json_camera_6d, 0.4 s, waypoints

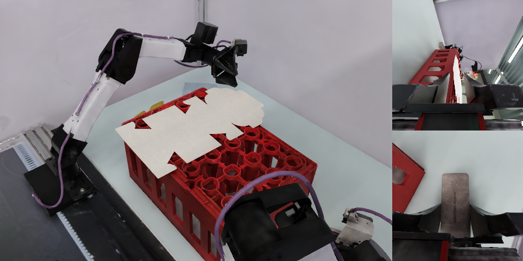R 336 312 860, 36 -6 93, 89 31 -32, 67. L 119 -163 1094, 73 47 -49, -5 -68 -73, 39. Camera 817, 1 -76 -65
{"right": {"position": [0.336, 0.312, 0.860], "rotation": [0.268, -0.948, -0.169, 0.894, 0.311, -0.323], "gripper": 0.067}, "left": {"position": [0.119, -0.163, 1.094], "rotation": [0.678, -0.562, 0.474, -0.052, -0.680, -0.731], "gripper": 0.039}}

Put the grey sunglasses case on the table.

{"right": {"position": [0.337, 0.311, 0.860], "rotation": [0.266, -0.949, -0.171, 0.894, 0.309, -0.325], "gripper": 0.087}, "left": {"position": [0.119, -0.163, 1.094], "rotation": [0.678, -0.564, 0.472, -0.054, -0.679, -0.733], "gripper": 0.040}}
